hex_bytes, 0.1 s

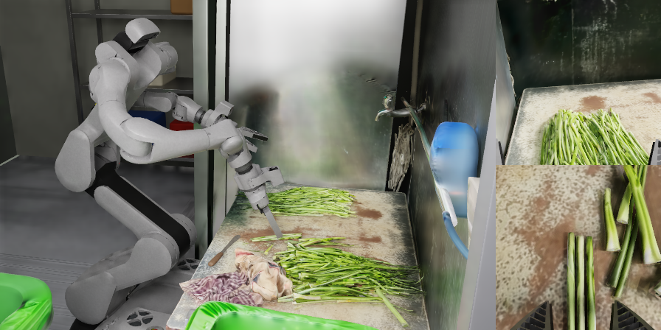R 93 807 1599, 42 91 7, 17 0 -99, 48. L 46 635 1976, 89 34 -31, -33 2 -94, 118. Camera 840, 0 34 94, 100 0 0

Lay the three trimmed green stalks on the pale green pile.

81680D7FD7FC80C8029A2800800800800800800035
